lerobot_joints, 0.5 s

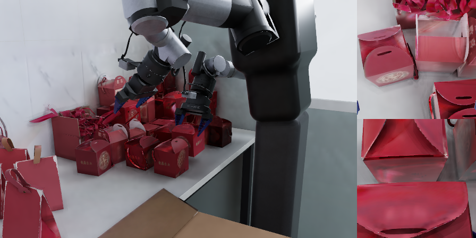R joints -35 -38 46 -116 -59 67 -118, 278 25 111, 2 63 -78, 100 -2 1, 88. L joints -69 88 -81 -143 26 62 -3, 397 226 232, 70 -6 -71, -9 -100 0, 102. Camera -323 1074 483, 50 -83 -25, -85 -52 0
{"right_j1.pos": -35.0, "right_j2.pos": -38.3, "right_j3.pos": 46.3, "right_j4.pos": -115.5, "right_j5.pos": -59.0, "right_j6.pos": 66.7, "right_j7.pos": -117.6, "right_grip.pos": 85, "left_j1.pos": -69.4, "left_j2.pos": 88.4, "left_j3.pos": -81.5, "left_j4.pos": -143.1, "left_j5.pos": 25.7, "left_j6.pos": 62.3, "left_j7.pos": -3.1, "left_grip.pos": 98}

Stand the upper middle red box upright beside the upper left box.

{"right_j1.pos": -33.3, "right_j2.pos": -36.1, "right_j3.pos": 48.5, "right_j4.pos": -109.3, "right_j5.pos": -58.2, "right_j6.pos": 63.3, "right_j7.pos": -122.8, "right_grip.pos": 99, "left_j1.pos": -69.4, "left_j2.pos": 88.4, "left_j3.pos": -81.5, "left_j4.pos": -143.1, "left_j5.pos": 25.7, "left_j6.pos": 62.3, "left_j7.pos": -3.1, "left_grip.pos": 100}
